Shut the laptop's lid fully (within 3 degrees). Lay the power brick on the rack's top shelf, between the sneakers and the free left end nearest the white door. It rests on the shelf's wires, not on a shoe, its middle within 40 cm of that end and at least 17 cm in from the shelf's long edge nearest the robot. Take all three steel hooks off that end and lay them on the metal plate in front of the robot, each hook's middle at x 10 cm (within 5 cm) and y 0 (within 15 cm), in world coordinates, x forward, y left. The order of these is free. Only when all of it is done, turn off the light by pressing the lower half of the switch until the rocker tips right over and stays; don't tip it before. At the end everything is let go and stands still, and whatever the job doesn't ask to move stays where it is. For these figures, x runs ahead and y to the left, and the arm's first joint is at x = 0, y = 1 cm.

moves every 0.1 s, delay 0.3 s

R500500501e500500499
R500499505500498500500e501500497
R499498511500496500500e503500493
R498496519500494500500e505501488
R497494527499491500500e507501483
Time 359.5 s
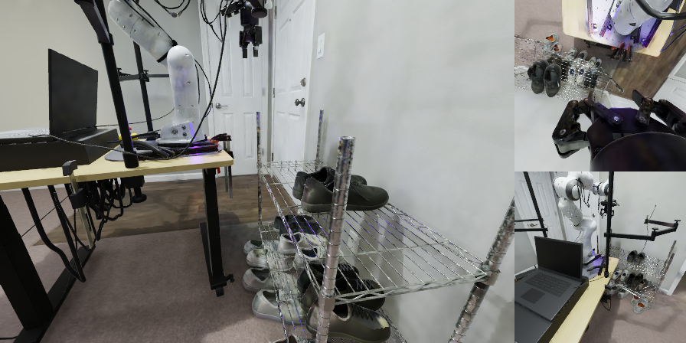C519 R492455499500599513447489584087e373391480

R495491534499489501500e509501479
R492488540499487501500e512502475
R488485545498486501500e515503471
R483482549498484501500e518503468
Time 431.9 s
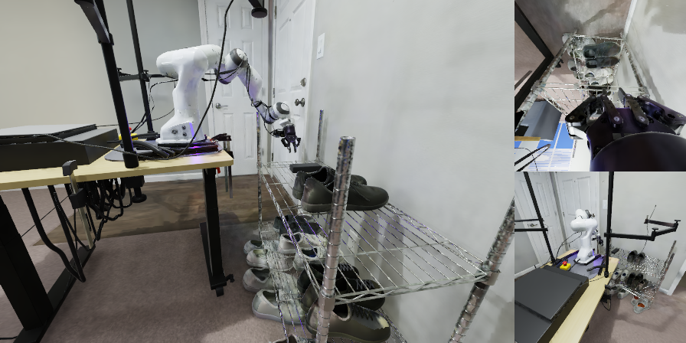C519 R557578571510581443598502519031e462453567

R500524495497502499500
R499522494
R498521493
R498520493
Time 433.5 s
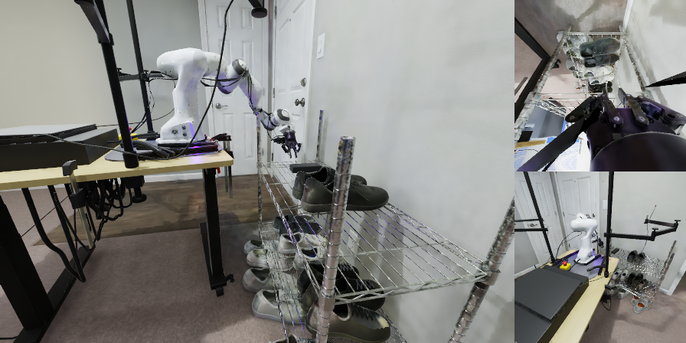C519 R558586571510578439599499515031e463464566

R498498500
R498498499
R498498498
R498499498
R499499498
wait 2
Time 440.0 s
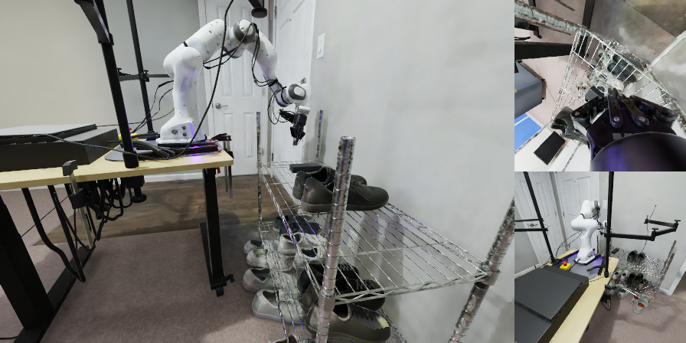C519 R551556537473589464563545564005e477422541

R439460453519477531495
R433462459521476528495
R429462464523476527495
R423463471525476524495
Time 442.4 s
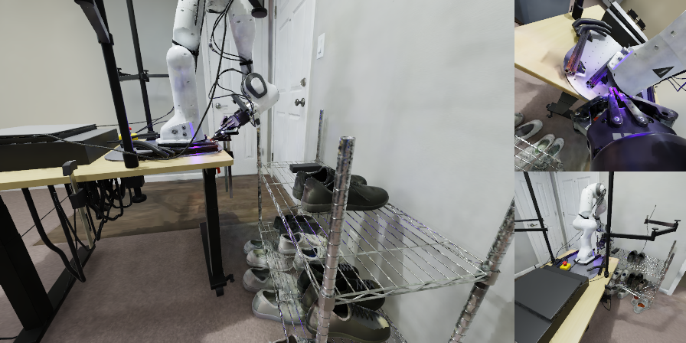C519 R448537492419554479448448567005e458389509

R477508497503498502495e503502496
R477506497503499501495e502501495
R477506498
R480502498
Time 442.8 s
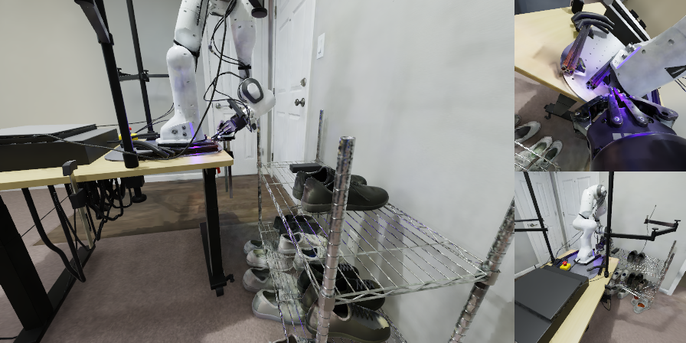C519 R444541491419554478447448567005e462391510

R482499499
R485497499
R485497499
R485497499
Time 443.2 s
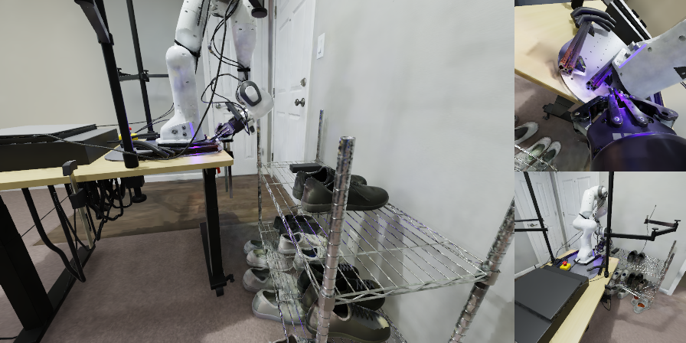C519 R443543491419554479447447567005e464392509

R485497499
R487497500
R492497500
R497496500
R500496501
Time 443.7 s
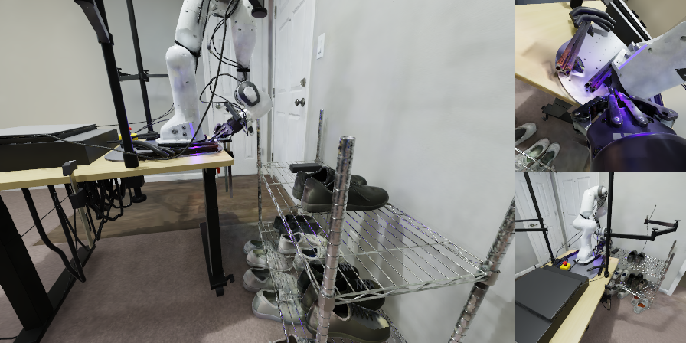C519 R440543490418554479448446566005e464392509

R502496501
R502497500
R501498500
hold
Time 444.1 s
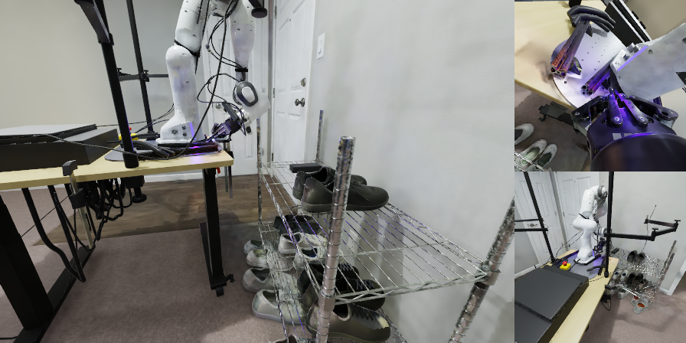C519 R439543490418554479447446565005e463392509

hold
hold
hold
R500500499499500501514
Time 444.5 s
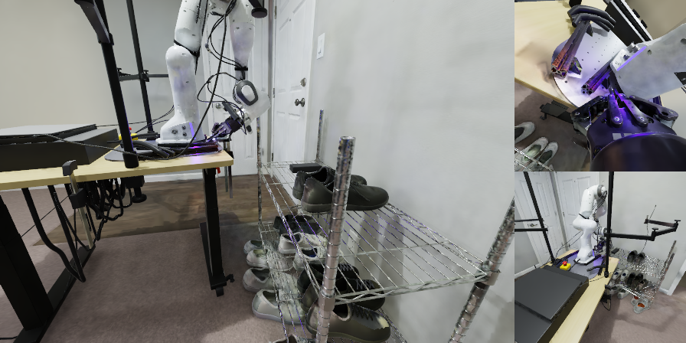C519 R439543491419555479447446565005e462391509

R500500499499500501510
R500500499499500501508
hold
hold
hold
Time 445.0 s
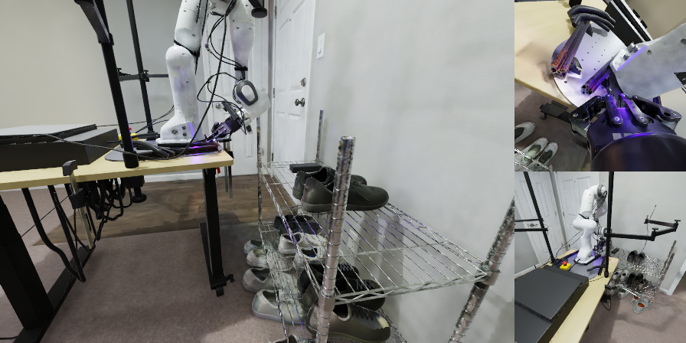C519 R439543491419555479447446565015e462391509

hold
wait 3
R505495501
R510490502
R520480505
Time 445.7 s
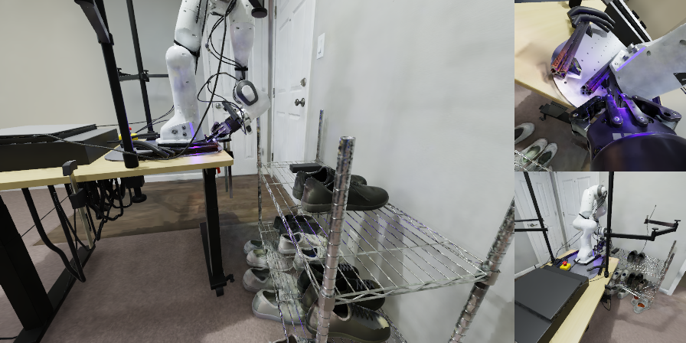C519 R439542490418554479447446565014e462391509

R528472508500500498500
R544464514502501494500
R556459519503503491500
R566454525504505488500
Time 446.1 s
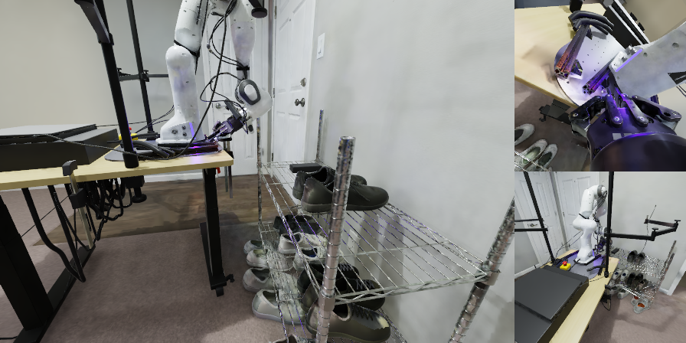C519 R443539491417552479448445566014e460390508

R570451530505506486500
R568448539506508484495
R564447546507509482495
R558445554507510480500
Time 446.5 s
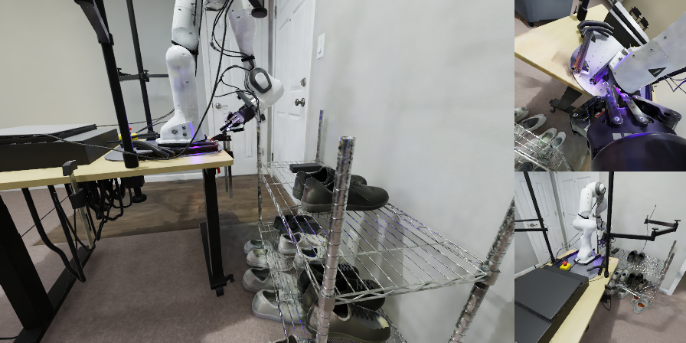C519 R461528494422560481445449566014e452385507

R553443559507510479500
R547441564507511478500
R542440566507511477500
R539440568507512476500
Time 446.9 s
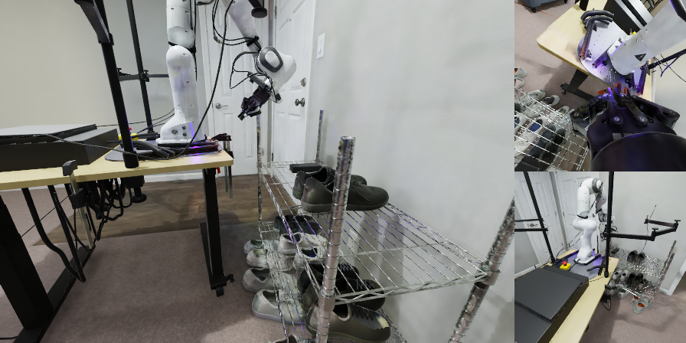C519 R481513506433574490442456568009e441380505

R537440568507512476500
R537441569508512476500
R538443568508512475500
R539444568508512475495
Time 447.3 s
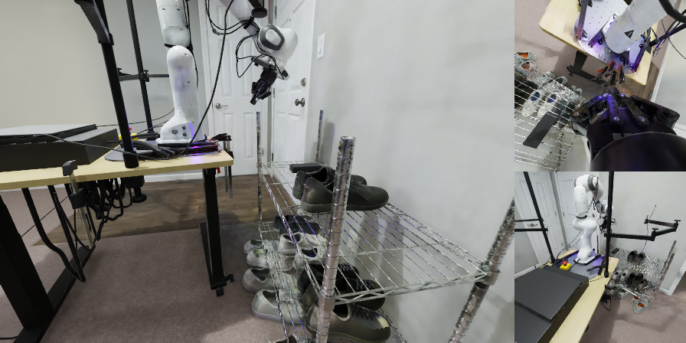C519 R495495523451587501439465571009e427377503

R540444568508512475495
R540444569509512475495
R540444569509512476500
R540444568509512476500
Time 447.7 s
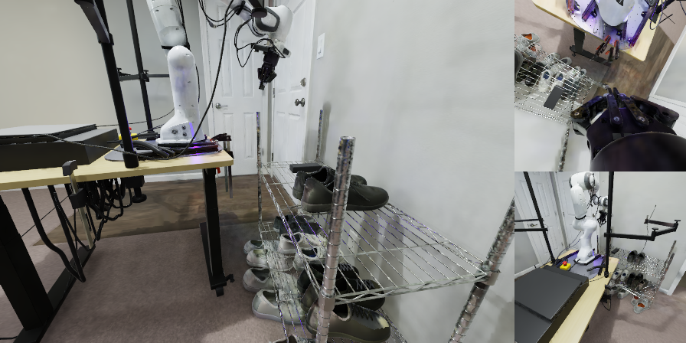C519 R506480539471595509439474575006e417376501

R540443568509512476500
R541443568509512476500
R542443567509512477500
R547444562509512476490
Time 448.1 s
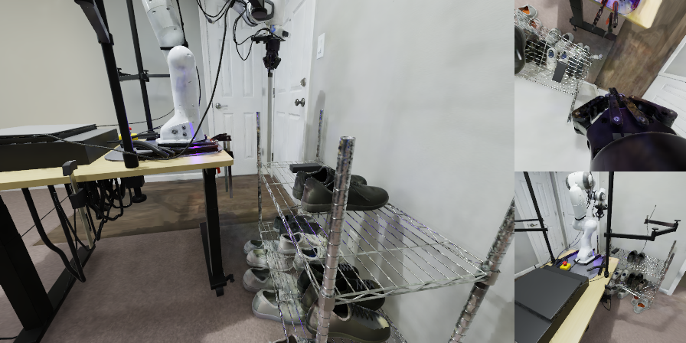C519 R518464557497598517442484580003e412376501

R553445557508512475497
R561448552508512474497
R567451548508512474500
R575455541508513474500
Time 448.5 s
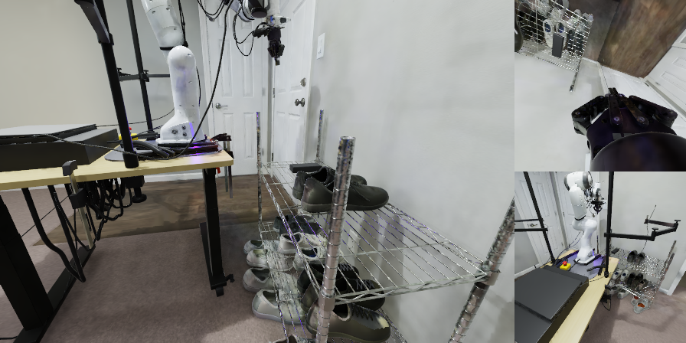C519 R531446575524594524448491585001e411376503

R579457537509513474500
R577463531509511476500
R573467527509509478500
R560474523507507482500
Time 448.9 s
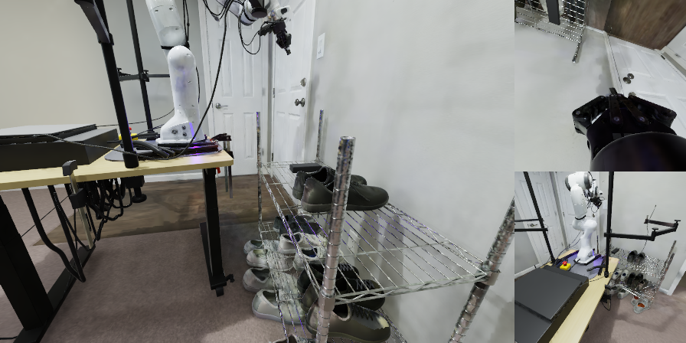C519 R552429588555580525460499592000e417377507

R548479520507505485500
R534484519506503489500
R525487518506502492500
R518489516505501494500
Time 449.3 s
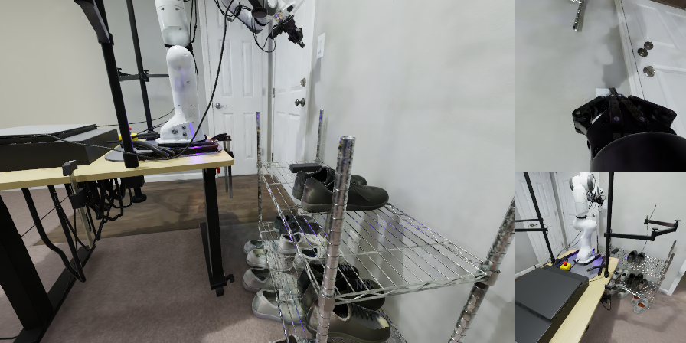C519 R569421591571567522468502595000e427378511

R514490516504500495500
R509493515504500496500
R505495514503499497500
R502497513503498498500
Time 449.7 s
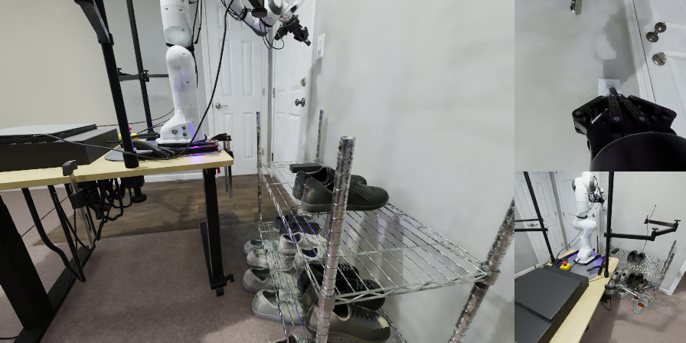C519 R578418592577560521472502596000e433379512

R500497513503498499500
R499497513503498499500
R499498512503498499500
R499499510503498499500
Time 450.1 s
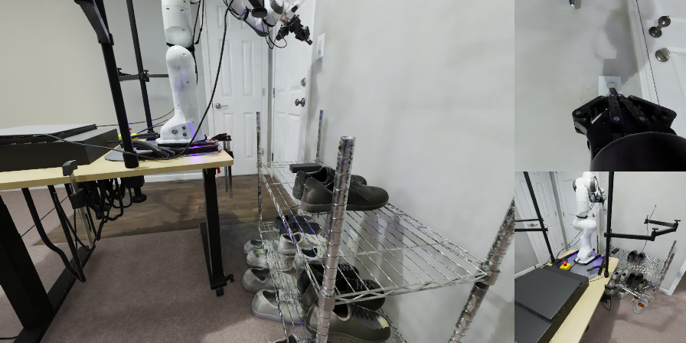C519 R579417593578559521473502596000e435379512

R500500506
R500500503
hold
hold
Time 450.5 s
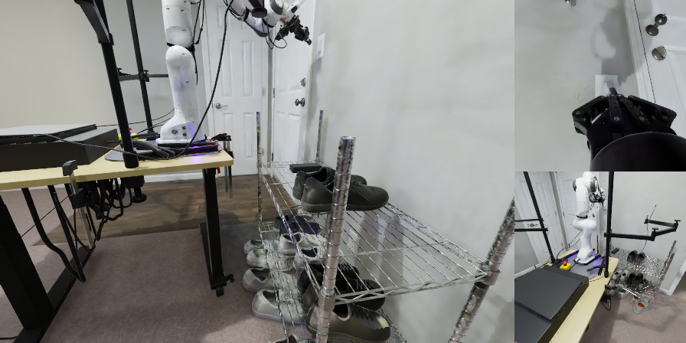C519 R579417596578558523471500596000e435379513

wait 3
R501502500
R503505501
R503505501
R505507501
R506508502
R506507502
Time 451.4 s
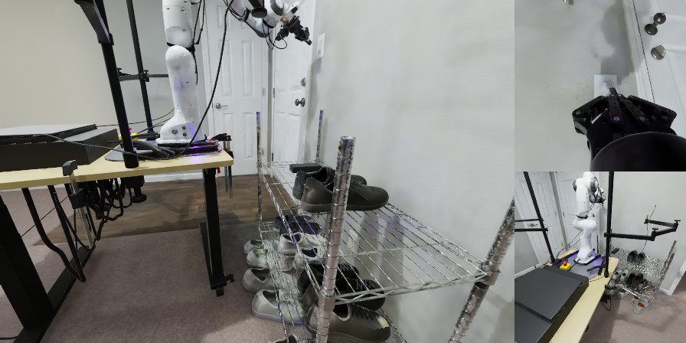C519 R579417596578558524471499596000e436380513

R507507502
R508507502
R508507502
R508507502
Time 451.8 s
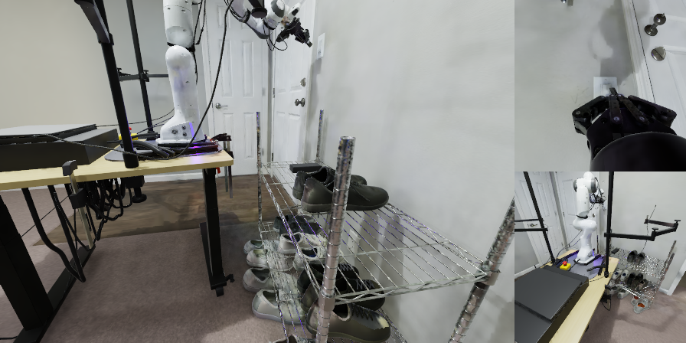C519 R580419597578558524471499596000e437380513

R508507502
R508507502
R508507502
R509507502
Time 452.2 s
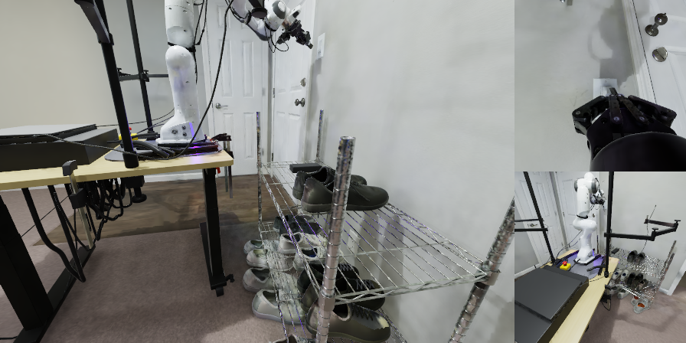C519 R581422597578558524471499596000e439381513

R508507501
R509507501
R509507501
R509506501
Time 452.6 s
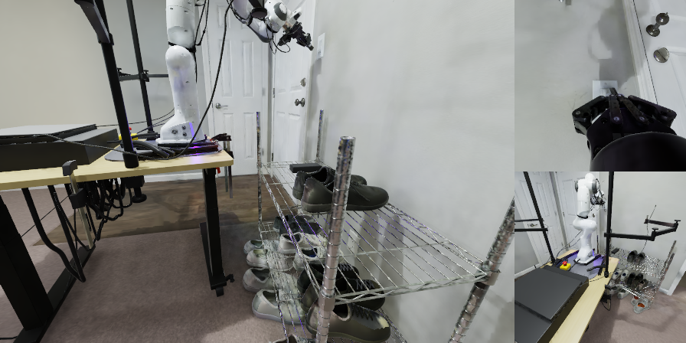C519 R583424598578558524471499596000e441381514

R509506501
R510505501
R510504501
R511503501
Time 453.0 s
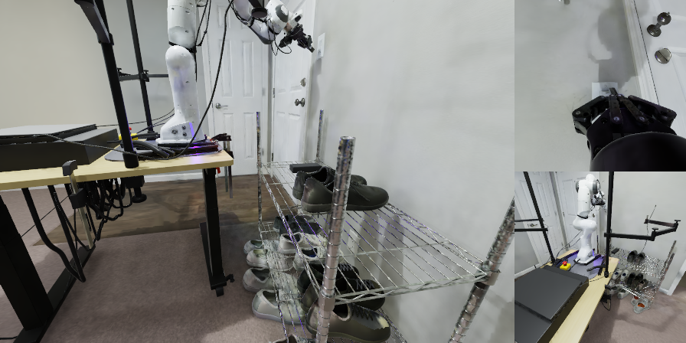C519 R584426599578558524471498596000e443382514

R512502502
R512501502
R511500501
R510500501
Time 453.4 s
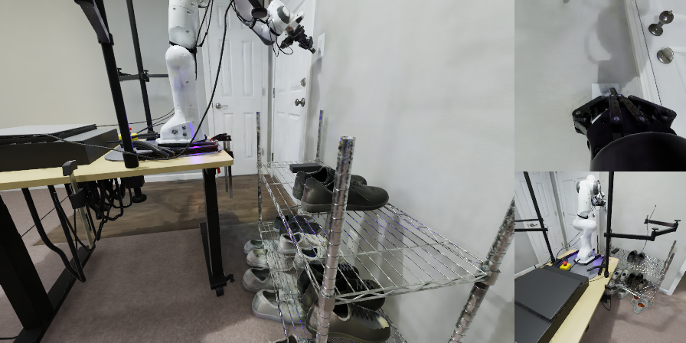C519 R587427599578558524471498596000e445383515

R510500501
R510501501
R509501501
R509501500
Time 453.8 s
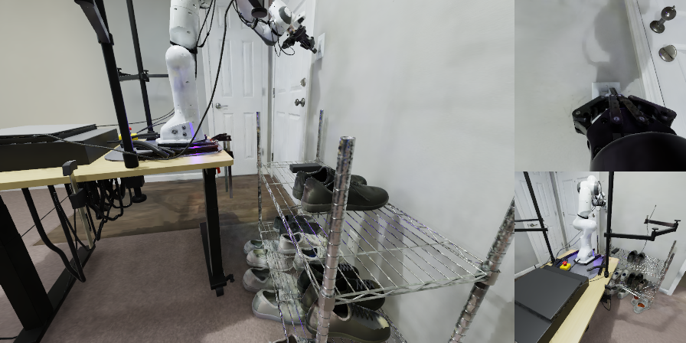C519 R589427600578558525471497596000e447384515

R509501500497500499500
R509501500497500499500
R510501500497500499500
R511501501497500499500
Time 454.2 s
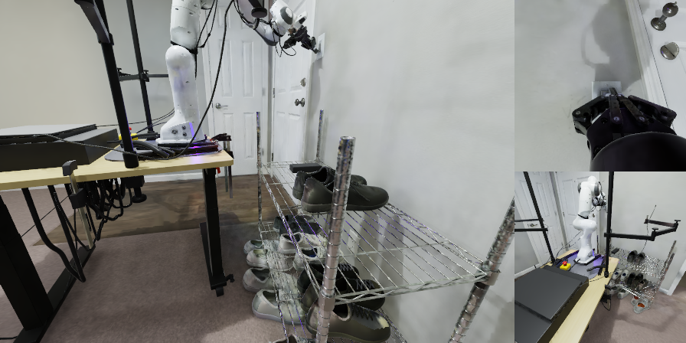C519 R591427600578557525472497596000e449385515

R500500500500500500500
hold
hold
hold
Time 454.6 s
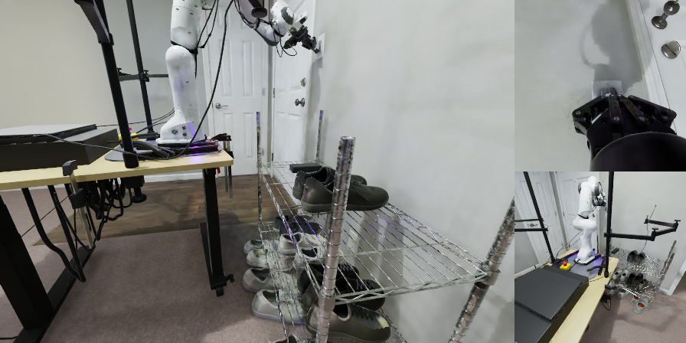C519 R591427600578557525472496596000e449385515

R494500498
R488499497498500500500
R471493493497500499520
R455486489496500499520
R444478486496500500540
R439472484497501500540
R445476483497501501540
R452483482496501502540
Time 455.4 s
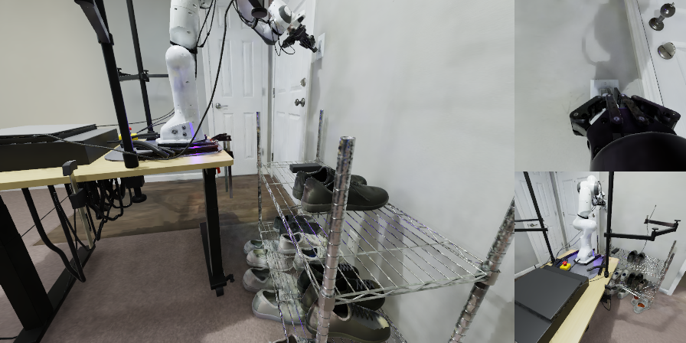C519 R585423601579556526471498596020e443383514

R462492483496500502540
R470497486496500502534
R476501488496500502532
R480501489496500502523
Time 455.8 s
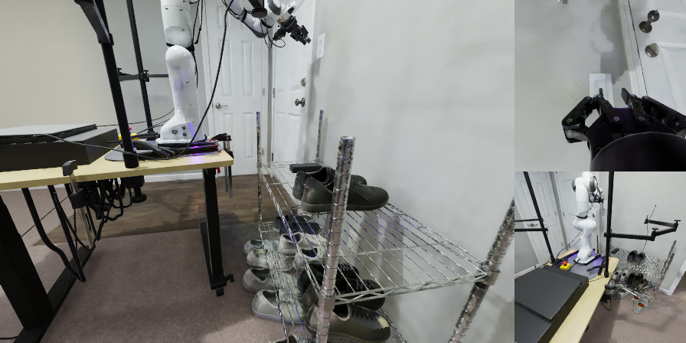C519 R573414598580555525472497596055e432379512

R484503491496500502515
R487504492496499502506
R489505492496499503500
R490505493496499503500
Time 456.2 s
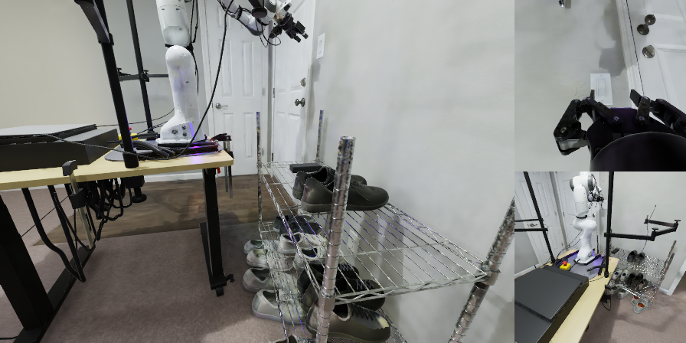C519 R570412597580555525472497596088e427378511

R490505493496500502500
R491504493496500502500
R492503494497500501500
R494501495
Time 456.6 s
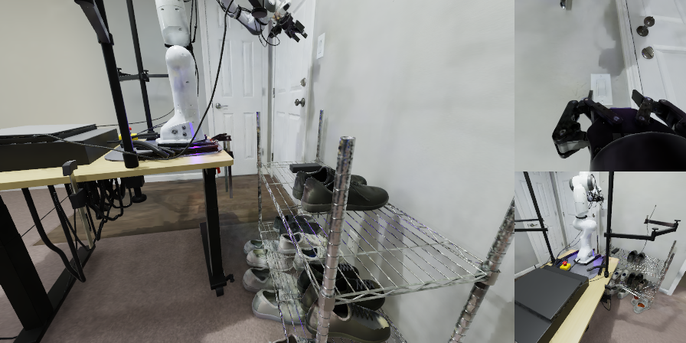C519 R569412597579556525472498596087e426377511

R497501496
R499501498
hold
hold
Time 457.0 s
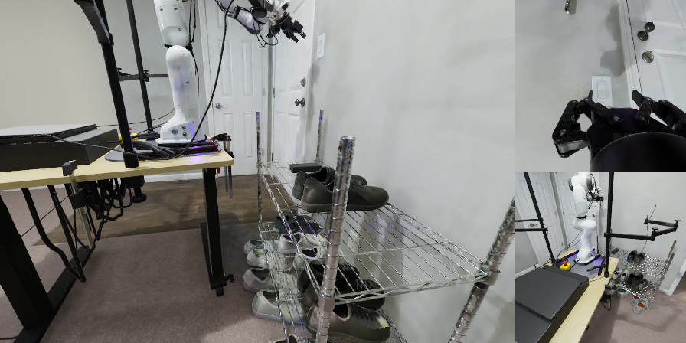C519 R566413595579557523472500596087e424377511

R502500501
R502499501
R502499502
R502499502
R502499502
R502499502
R502499502
R502499502
R502499502
R502499502
R502500502
R502500501
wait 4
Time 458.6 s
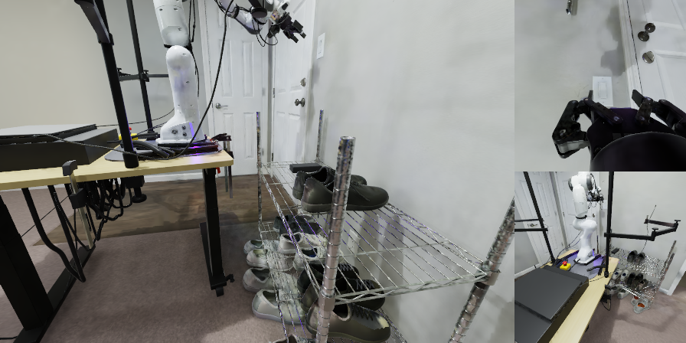C519 R567413595579557523472500596087e424377510

hold
hold
hold
hold
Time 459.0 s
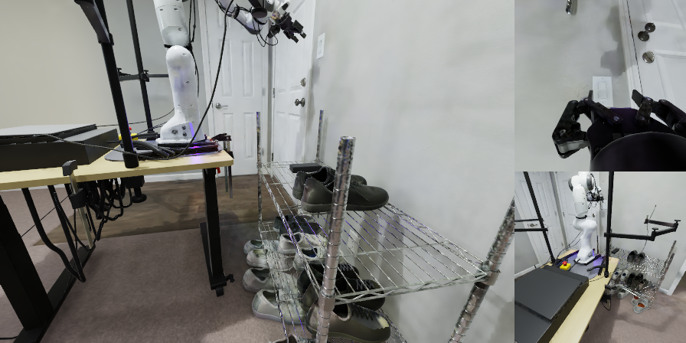C519 R567413595579557523472500596087e424377510

hold
hold
hold
hold
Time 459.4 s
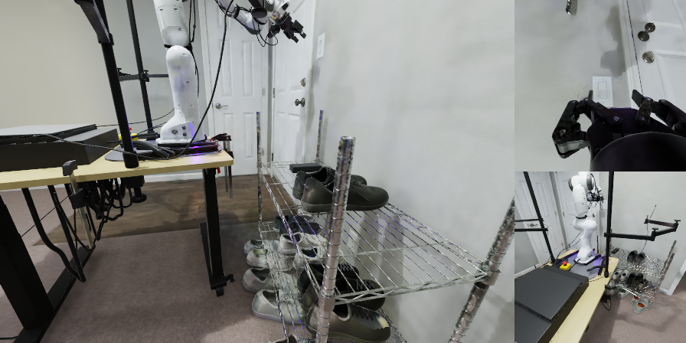C519 R567413595579557523472500596087e424377510

hold
hold
hold
hold
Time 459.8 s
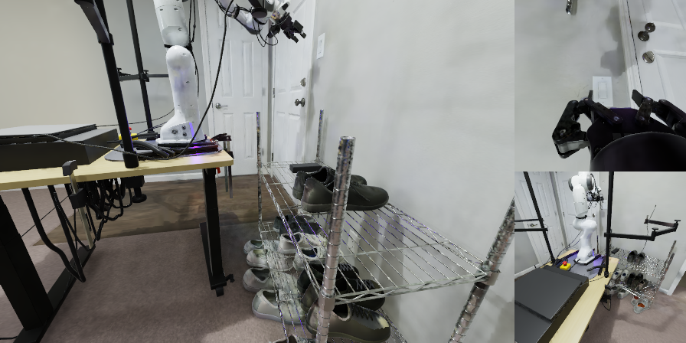C519 R567413595579557523472500596087e424377510

done
